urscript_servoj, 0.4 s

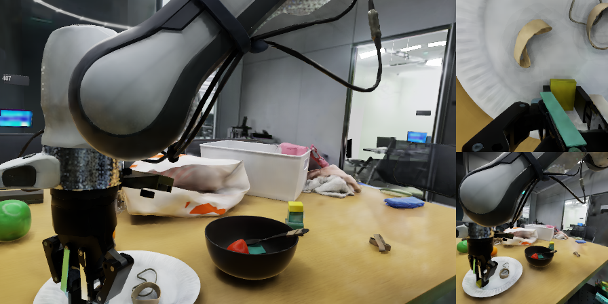R joints 26 10 9 -127 -4 138 -65, 443 317 17, -1 0 -100, -97 -23 1, 26. Camera 97 478 279, 62 -77 -13, -77 -63 6
servoj([0.4605, 0.1824, 0.1583, -2.2143, -0.0784, 2.4055, -1.1352])
rq_move(176)

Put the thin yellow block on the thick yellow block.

servoj([0.4466, 0.0735, 0.1632, -2.1994, -0.0480, 2.2873, -1.1136])
rq_move(255)
